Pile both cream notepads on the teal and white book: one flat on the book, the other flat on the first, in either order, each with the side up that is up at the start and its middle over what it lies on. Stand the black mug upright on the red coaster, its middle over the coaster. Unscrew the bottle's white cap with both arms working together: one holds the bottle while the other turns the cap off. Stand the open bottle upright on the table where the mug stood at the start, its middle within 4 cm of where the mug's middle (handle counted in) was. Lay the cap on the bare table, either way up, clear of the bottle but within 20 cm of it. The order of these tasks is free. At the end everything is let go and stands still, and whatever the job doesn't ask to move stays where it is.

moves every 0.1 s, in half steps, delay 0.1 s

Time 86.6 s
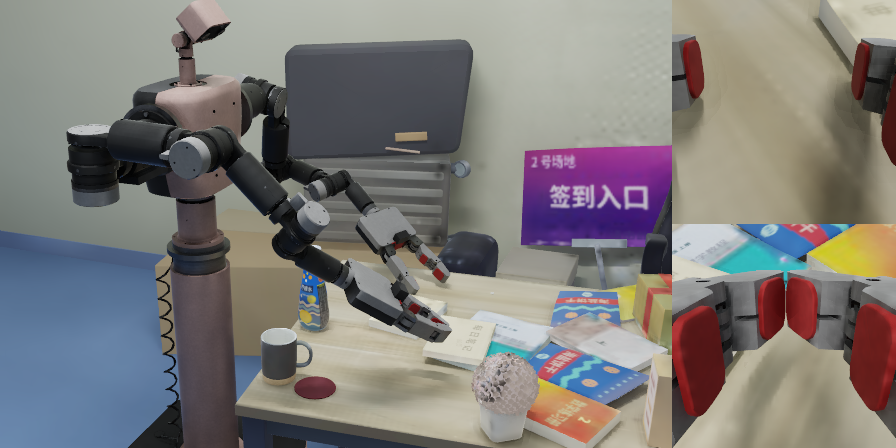C520 R559700630581556517514510401012e442594620 L564723744556554436422507438106e460670848

L481500477500508500500
L484502480502506499500
L484500478500506500500
L481500477500506500500
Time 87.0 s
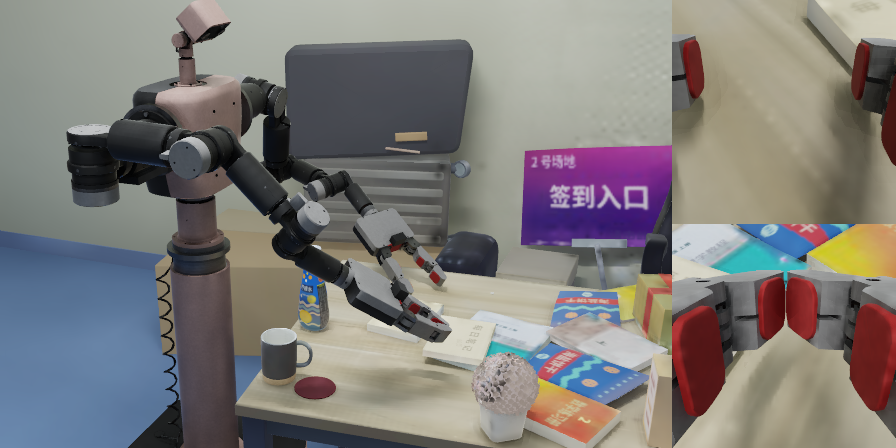C520 R559700630581556517514510401012e442594620 L560723739552554434419507442106e462669848

L482500479500506500500
L483500476500508500500
L485500476500508500500
L485500478500506500500
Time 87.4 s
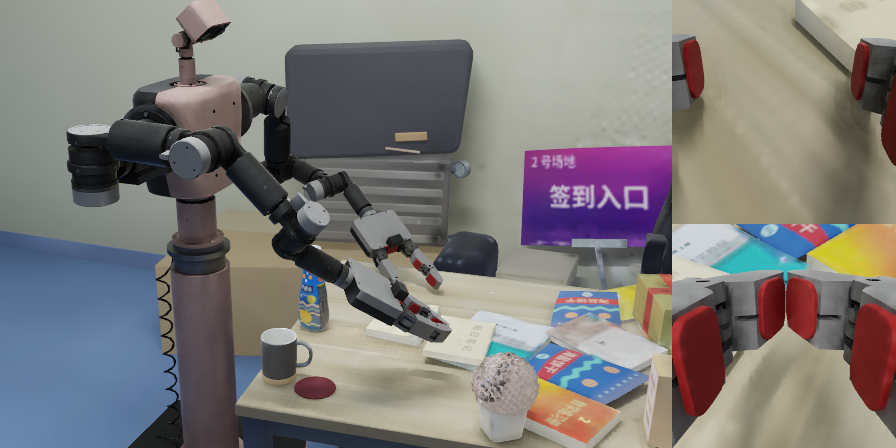C520 R559700630581556517514510401012e442594620 L557723734549554431416508446105e463669848

L485500478500506500500
L485500476500506500500
L487500475500506500500
L493500486
